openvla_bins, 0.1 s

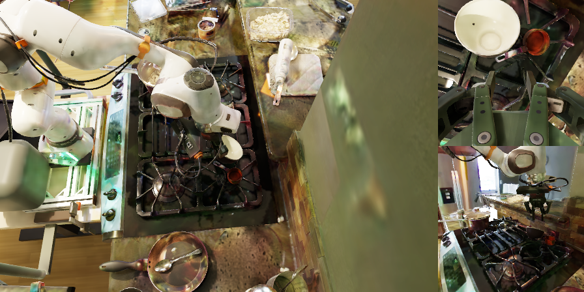R -6 12 1014, 13 50 86, 48 73 -49, 42. Camera 1110, -1 -45 -89

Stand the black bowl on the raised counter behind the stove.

129 116 135 119 109 120 121
